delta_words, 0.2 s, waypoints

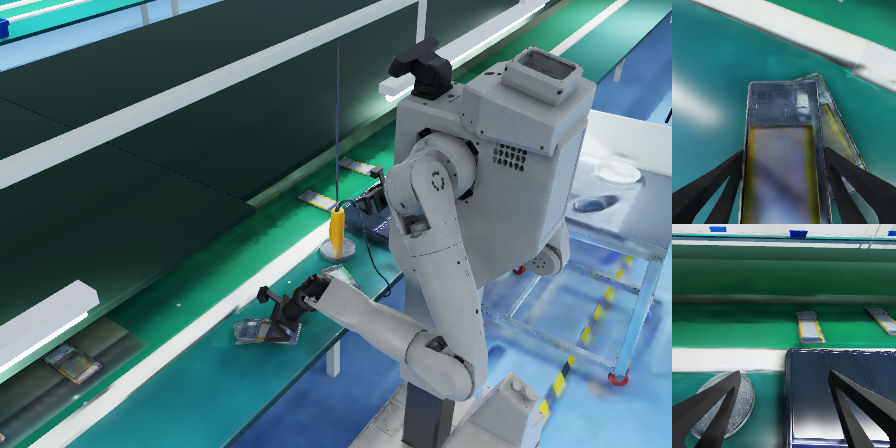R 94 1153 1842, -74 38 56, 60 0 80, 89. L -180 1256 1320, -64 77 9, 14 -1 99, 80. Camera 1316, 0 56 83, 100 0 0

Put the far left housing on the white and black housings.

L left 8 down 4 away 10 ccw 5 close 42
